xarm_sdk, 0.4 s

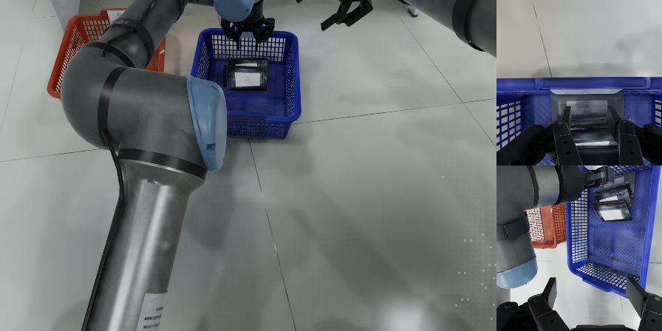R 702 -147 279, 4 70 -71, -4 -71 -71, 78. L 879 -22 74, 22 -1 -98, -6 -100 -1, 44. Camera 0 -3 703, 60 -2 -80, -1 -100 2
right.set_servo_cartesian([702.2, -146.6, 278.8, -135.1, 0.0, -3.3])
right.set_gripper_position(760)
left.set_servo_cartesian([879.5, -22.5, 74.3, -179.7, -12.4, -3.6])
left.set_gripper_position(431)

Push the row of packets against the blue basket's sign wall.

right.set_servo_cartesian([702.2, -146.5, 279.0, -135.2, 0.0, -3.3])
right.set_gripper_position(753)
left.set_servo_cartesian([883.8, -22.4, 61.8, -179.6, -12.6, -3.6])
left.set_gripper_position(430)
